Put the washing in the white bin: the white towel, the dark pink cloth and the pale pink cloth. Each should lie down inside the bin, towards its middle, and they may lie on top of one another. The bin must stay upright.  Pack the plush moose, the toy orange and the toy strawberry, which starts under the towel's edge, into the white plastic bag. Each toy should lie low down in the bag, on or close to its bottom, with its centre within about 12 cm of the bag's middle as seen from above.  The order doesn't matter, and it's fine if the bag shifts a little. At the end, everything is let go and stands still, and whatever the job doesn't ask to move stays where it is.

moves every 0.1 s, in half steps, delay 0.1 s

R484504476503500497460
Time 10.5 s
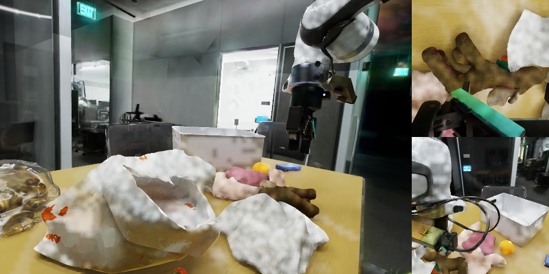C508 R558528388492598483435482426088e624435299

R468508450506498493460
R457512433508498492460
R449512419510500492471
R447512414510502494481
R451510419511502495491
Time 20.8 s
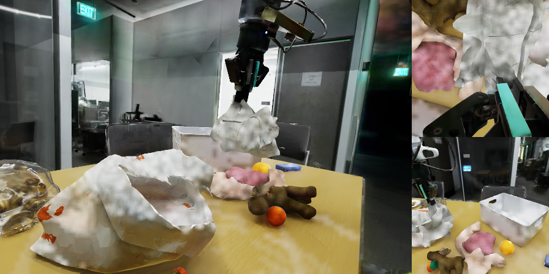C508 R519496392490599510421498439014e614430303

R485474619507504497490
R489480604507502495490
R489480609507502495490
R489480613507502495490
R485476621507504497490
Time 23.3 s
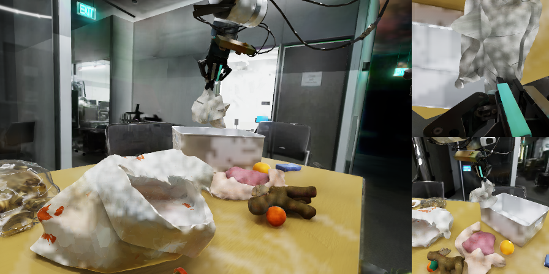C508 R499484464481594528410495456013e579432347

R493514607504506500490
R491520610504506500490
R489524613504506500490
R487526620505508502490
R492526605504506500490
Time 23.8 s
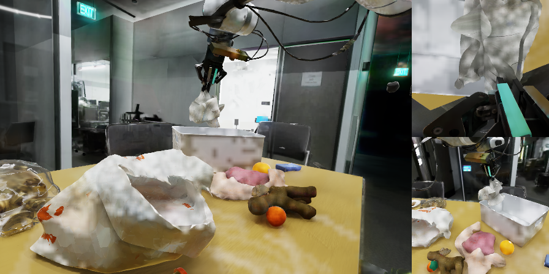C508 R495485479479592532409494459013e573438357

R493546598502506499490
R495562593498504496490
R495576593497504497490
R500566578496504495490
R506580560495502493490
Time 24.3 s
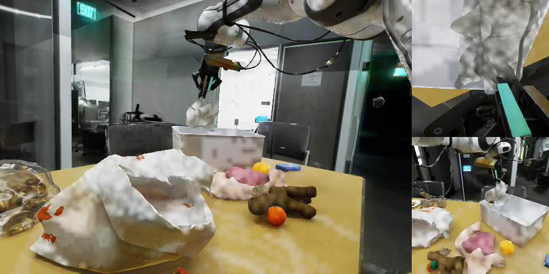C508 R492492492479592533408493462013e567447367

R510590544492502490490
R513600531489500489490
R516586528490500491490
R518590523489500489490
R519594520489500489490
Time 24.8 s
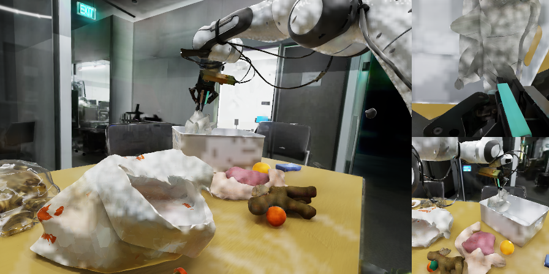C508 R490505497481593530408493463013e563454374

R520604518487500490490
R522590517489500489490
R522592517489500489490
R522596517489500489490
R522602517487500490490
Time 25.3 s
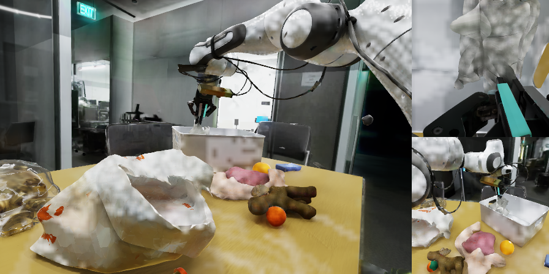C508 R490521497485596524407494463013e561460377

R522590517490500491490
R522584517490500491490
R523576514490500491490
R522572512490498491490
R527578508490500491490
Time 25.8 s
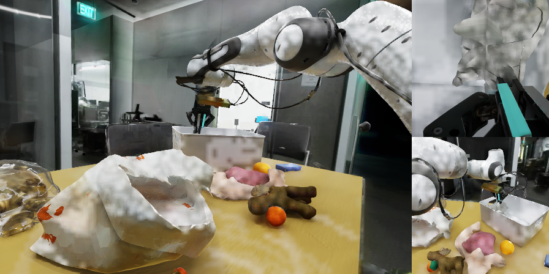C508 R489532498486597521407495463013e559465380

R528580506489500489490
R528570506490498491490
R529564507490498491490
R532568504490498491490
R534572503489498489490
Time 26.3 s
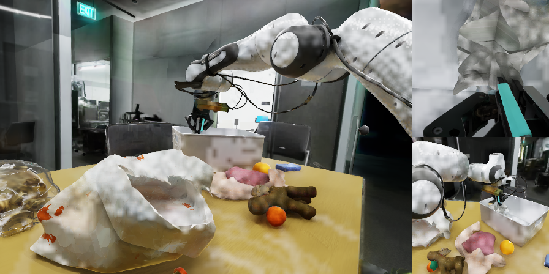C508 R488536499487597520407495464013e558468382

R536578502489498489490
R536578502488498488490
R537576500488498488490
R537576500488498488490
R539574499488500488490
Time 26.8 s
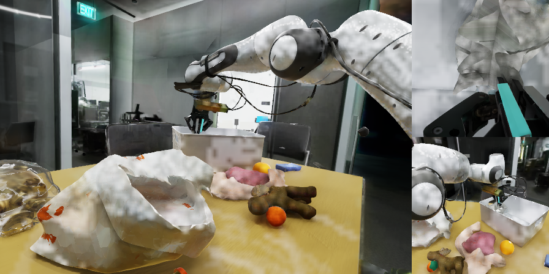C508 R487537499486597520407494463013e558469382

R541572500488500488490
R541572500488500488490
R543570499488500488490
R543570499489500489490
R543568499489500489490
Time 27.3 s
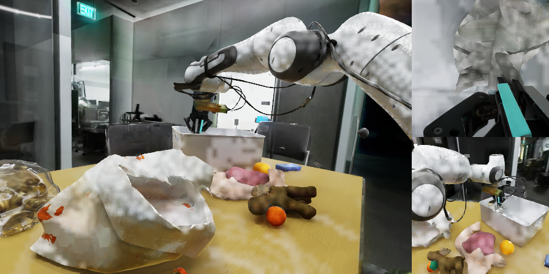C508 R487537499487597520407494463012e557470383

R543568499489500489490
R543568499489500489490
R543566499489500489490
R543566499489500489490
R543566499489500489490
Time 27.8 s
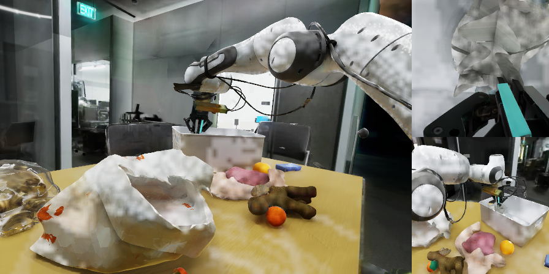C508 R487538499486597519407494463012e557471383

R543564499491500489490
R543562499491500489490
R541556500491500489490
R532538504494498492490
R518516501498496494490
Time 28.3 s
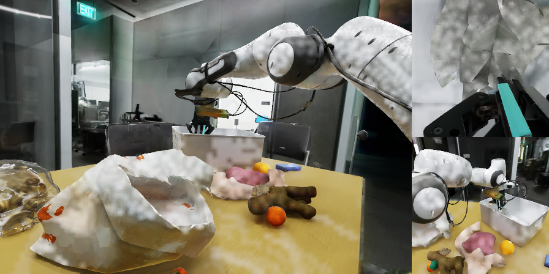C508 R491545499490598516406496465012e557472384

R509504501
R504504498
R502504499
R502504499
R502504499
R502504499500496496540
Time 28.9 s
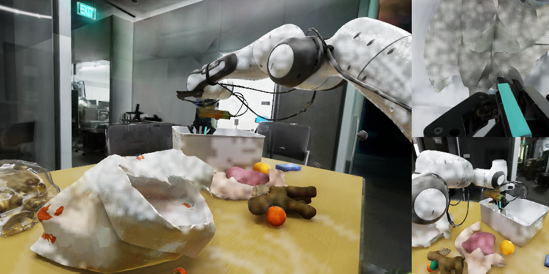C508 R492546499490598515406496465012e558473385

R502504499500496496540
R502504499501496497540
R499498503501496497540
R498488505502498499540
R498484505504498498533
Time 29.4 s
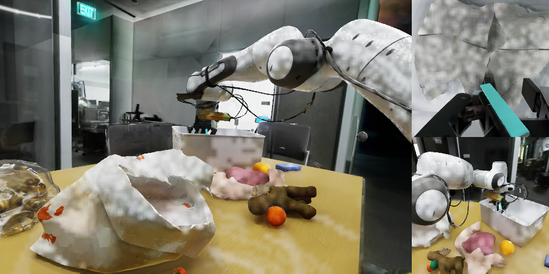C508 R493548498491599514407497464047e558473385

R500486504502498499523
R501490502502500499513
R502494499
hold
hold
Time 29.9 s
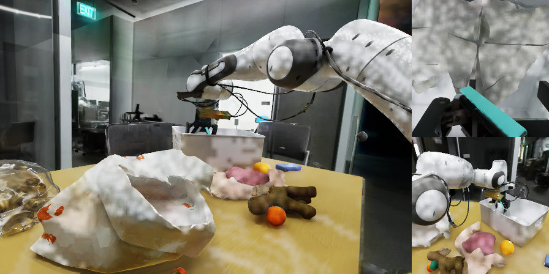C508 R492546499491598515407497463075e558474385

hold
hold
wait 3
R502472495500484500500
R505444491499468503500
R505418487500454504500
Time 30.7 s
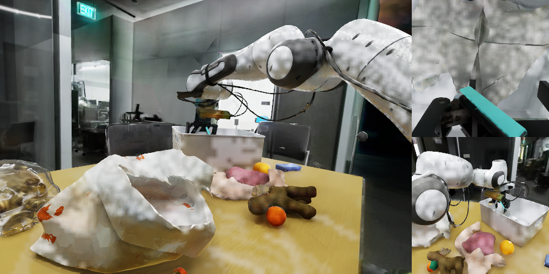C508 R492545499491598515408498460075e558473385

R505402487499448509500
R505398485498446512500
R505402485498444512500
R504408479499442513500
R504414474497442514500
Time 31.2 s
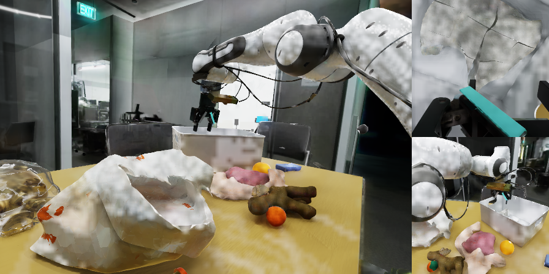C508 R495528497486598513424498434075e562466383

R514426460495442515500
R522436450495442513500
R534456436495442513500
R543476421495442513500
R547494411495442513500
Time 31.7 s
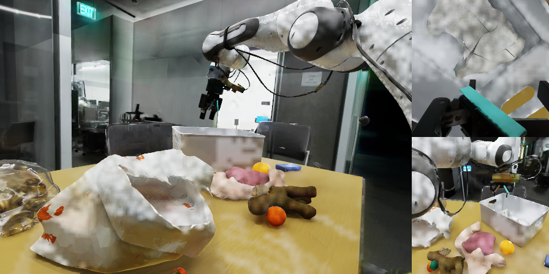C508 R499515491480598506452496413075e568459380

R551506405495442515500
R551510405498442516500
R553514409501444517500
R552514411502444516500
R551512414502444516500
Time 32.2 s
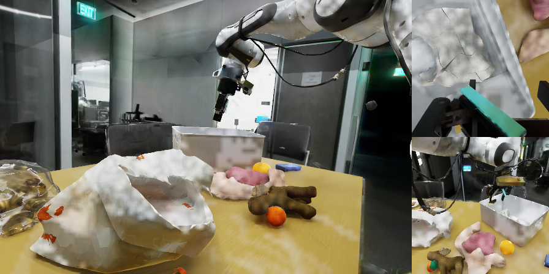C508 R510516476477597494486490401075e577447372

R547512415502446516500
R546510418505446517500
R546510418505446517500
R546508418503446518500
R546506418503446518500
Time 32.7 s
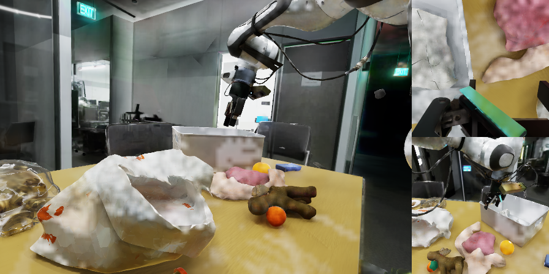C508 R521519462476596484521489403075e583438362

R546506418502446516500
R546504418502446516500
R546504418502446516500
R546504418503446518500
R545504421503446518500
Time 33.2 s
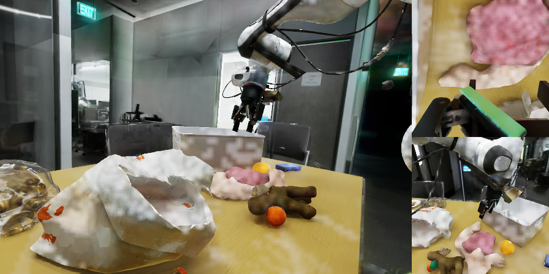C508 R532522447479595476553490416075e587433353

R545502421503446518500
R546502422502446516500
R546502424502446516500
R549504425502446516500
R550508427504446516500
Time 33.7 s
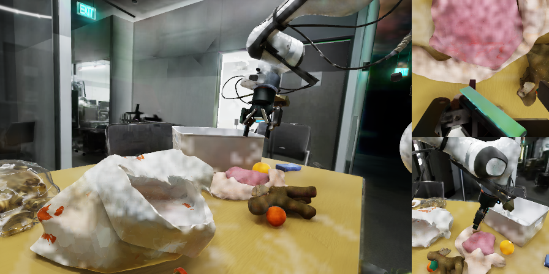C508 R542525432484593467579493439075e589430344

R552512428505444513500
R548520428506458510500
R543528426506472508500
R539534427506484508500
R529526451509490507500
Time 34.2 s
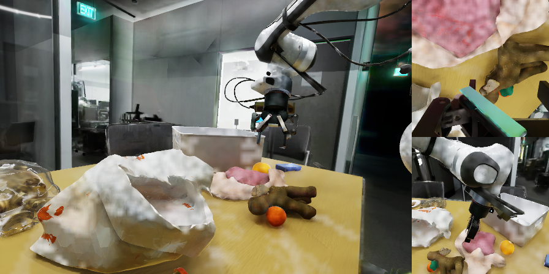C508 R551529417488592461593496462075e591428335

R516530465511494506500
R505530476511496506500
R501532482511498506500
R496530486511498506500
R492524492509498507500
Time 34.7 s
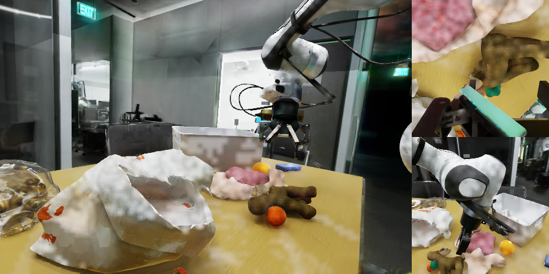C508 R556535408490591461594496465075e593427328

R488516498509498507500
R486512502509498507500
R484510504510500509500
R484510504510500509500
R484510504510500509500
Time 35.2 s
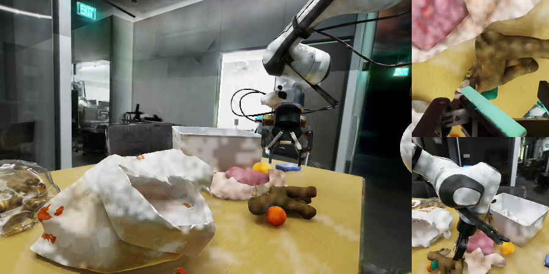C508 R557540404490591461594495465075e593426326

R483506507510500509500
R483502511510500509500
R480496515510500509500e511500491
R481494517510500509500e510500494
R482494518510500509500
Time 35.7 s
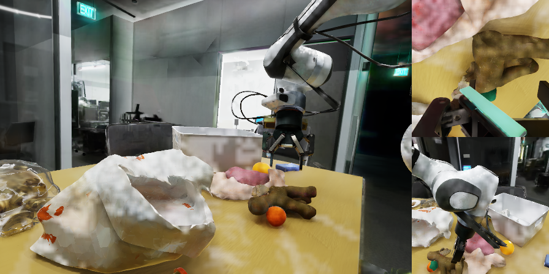C508 R557541402490592461594495465075e593426325

R484494520509500507500
R487496516507500506500
R489496509504500505500
R491498504
R494500502
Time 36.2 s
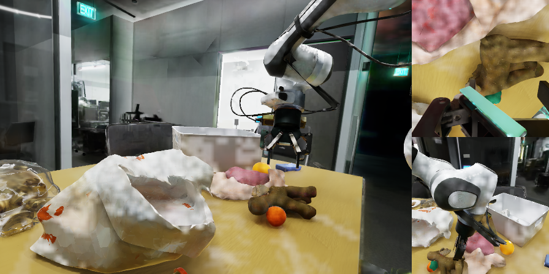C508 R555541405488593465594499466075e594426324

hold
hold
hold
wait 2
R498530494500502500500
R495558489500506500500
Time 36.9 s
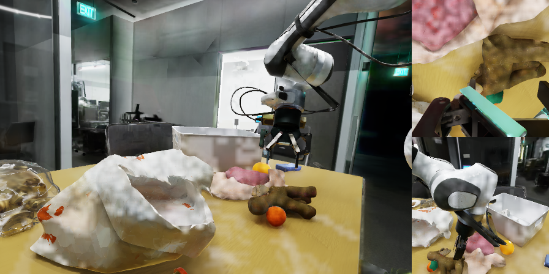C508 R555541405487593465594500465075e594426324

R495578483500508500500
R496568484497506499500
R494560485
R491550489
R489544489
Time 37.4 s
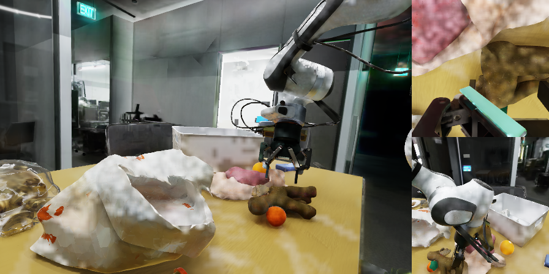C508 R554552402486593466592500462075e594426327

R491540489
R492534490
R492528492
R491524495
R491522495
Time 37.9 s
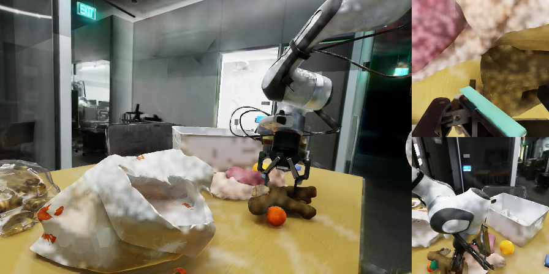C508 R554557400486593465592500461075e593427329

R491522495
R491522495
R492518497
R493512499
R494508500
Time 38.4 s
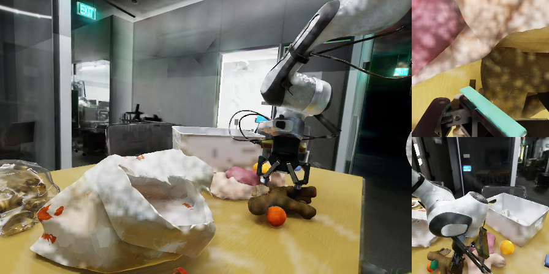C508 R553561399486593466592500461075e592427330

R494506502
R494504502
R494504502
R494504502
R497504503
R500502504
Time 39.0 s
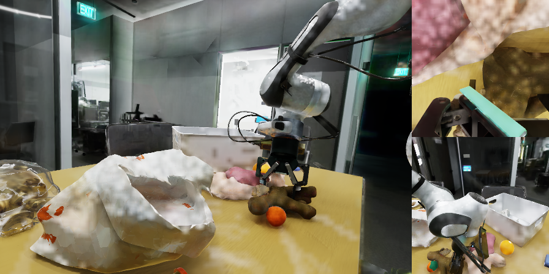C508 R552561398486593465592500462075e592427331

R500500504
R500498506
R502496506
R502496504
hold
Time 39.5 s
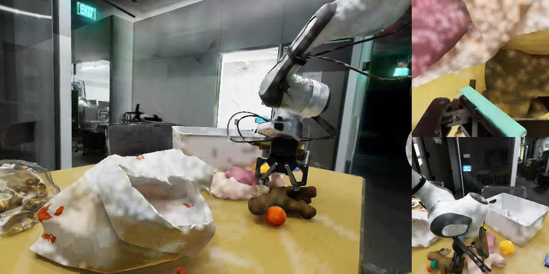C508 R552562399486593465592500462075e592427331

hold
hold
R500500496
R500500496
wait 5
R501498497500500500460
R502498499500500500460
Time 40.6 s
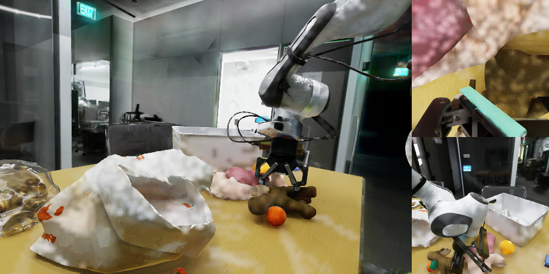C508 R552562399486593465592500462074e592427332

R502498499500500500460
R500498500500500500460
R502498499500500500460
R500498500500500500460
R500498500500500500460
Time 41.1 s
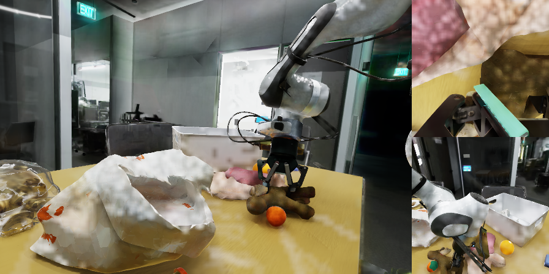C508 R552562399486593465592500462053e592427331

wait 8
R499450498499510492490
R498402496498522484490
R480368482496532476490
R466352471498536470490
R451390455500532468490
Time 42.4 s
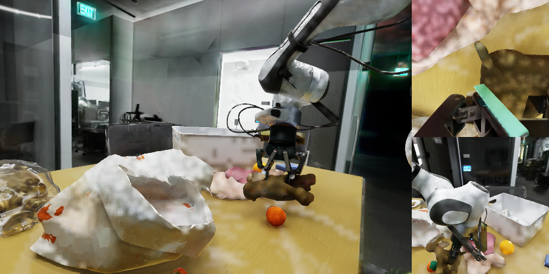C508 R550552398486592462589495455053e593426327

R443436446500528470490
R439476441501526471490
R453498455499522477490
R449508456498522479490
R444512454497524482490
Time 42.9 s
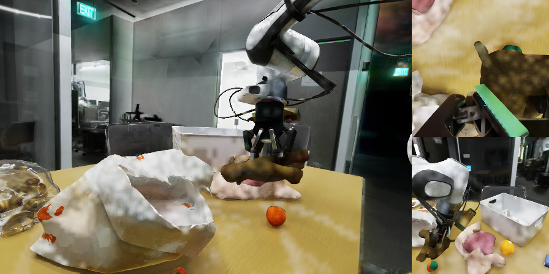C508 R539537388495593463578481441053e593427315

R430512447497526482490
R438512454498522486490
R432514452498522484490
R429514454498524484490
R420516449497526482490
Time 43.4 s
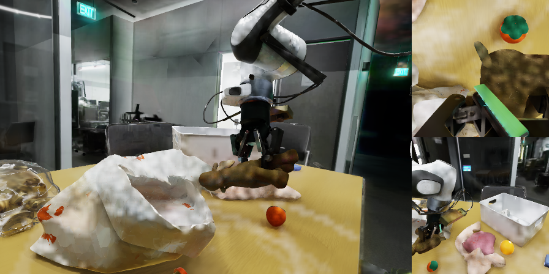C508 R529538378500592462569472433052e592427314

R429514460496522486490
R426516462496524486490
R420516460496528486490
R414520454496532486490
R428518467498524490490
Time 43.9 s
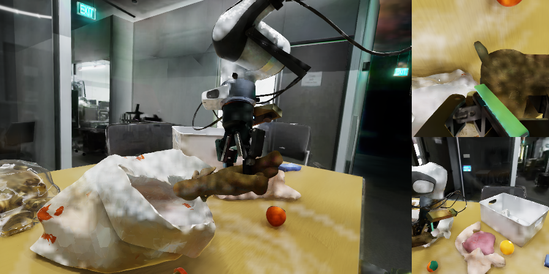C508 R519539369503591459558465426052e590427316

R425522466498528490490
R420524464498532490490
R413528458498536490490
R405534455498540490490
R402538456501546491490
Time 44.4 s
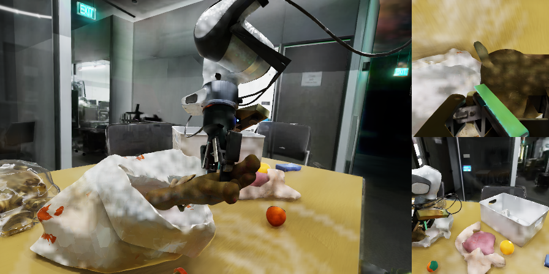C508 R507541361503590456543459419052e586427320

R420534468501538493490
R431534481504542500490
R438534491509548507490
R444538500513554510490
R454542500515556511490
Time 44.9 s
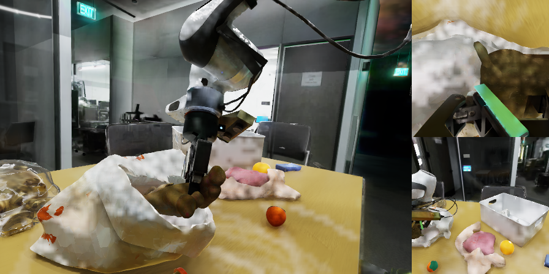C508 R492546354491590456520459411052e583427323

R461544499517556510490
R464540502519556509490e513498479
R464538506525554513490e511498480
R460534508528550516490
R460530512532542519490
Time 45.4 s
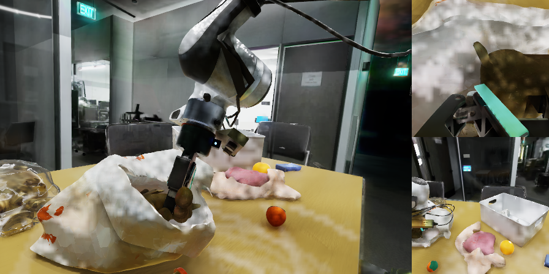C508 R483553355472591470494467406052e583427322

R464526513529534518490
R468524511526528515490
R480520508519520509490
R482520508516518508490
R482518508514516507490
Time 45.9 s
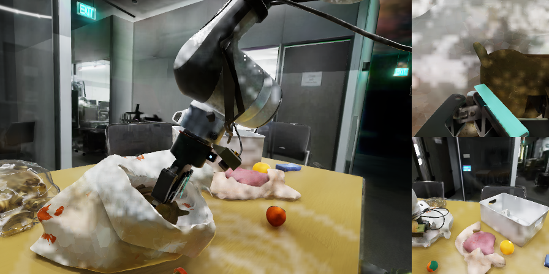C508 R477556357459591490481481404052e582427321

R478516505512516508490
R479516502512516508490
R479516502513516510490
R479516502515514509490
R485514500511510506490
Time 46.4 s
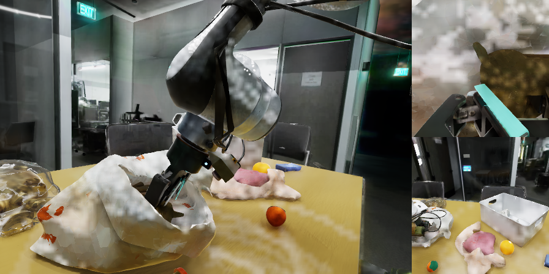C508 R473558359453589500474486404052e579428324

R488512498508506503490
R491510499505504502490
R494506500505504502490
R493504499
R492502497
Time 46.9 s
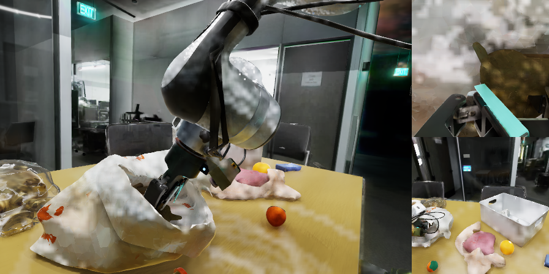C508 R472559359452588504472489405052e577429325

R494504496
R497502497
hold
hold
hold
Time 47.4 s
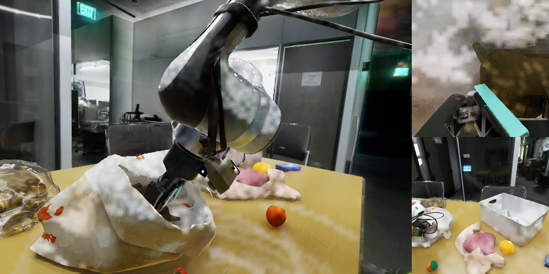C508 R472560359452587506471491405051e576429326

hold
R498500501498500501521
R500500500500500500521
R500500500500498500521
R500500500500498500514
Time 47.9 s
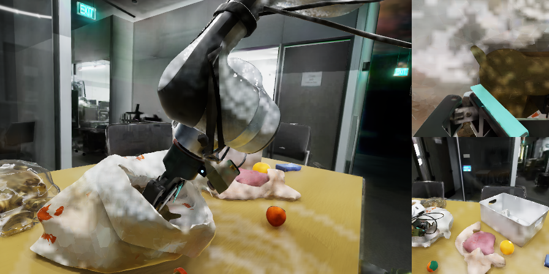C508 R472559359452587506470490405063e576429326

hold
hold
hold
hold
hold
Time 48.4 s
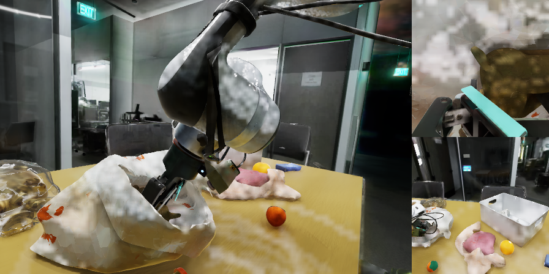C508 R472559359451587506470490405073e576429326

hold
hold
hold
R526460500501498491500
R552420500504498483500
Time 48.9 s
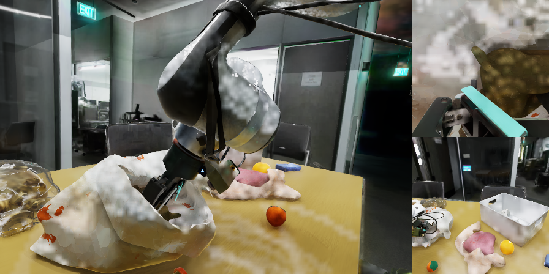C508 R471559359451587506471490405073e577429325

R582386516506500478500e635492340
R616364534510502472500
R609396533512506478500
R614412555513496473500
R617430573510486468500
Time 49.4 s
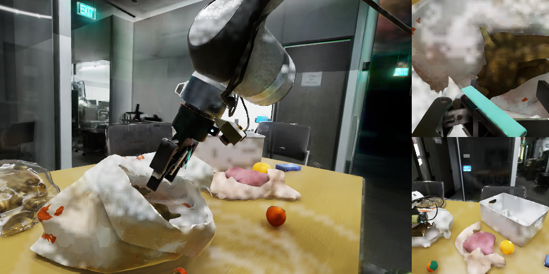C508 R478541360459591503475492403073e592428309

R611448590507480465500
R597456598505478465500
R582464594504478468500
R559478569503484475500
R556484568502490480500
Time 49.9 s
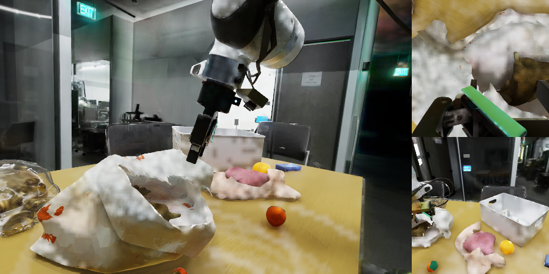C508 R494531374475597502487498401073e598429301

R560490570502496480500
R569490582502500480500
R557494569501500482500
R560496570501510487500
R563498573502518488500
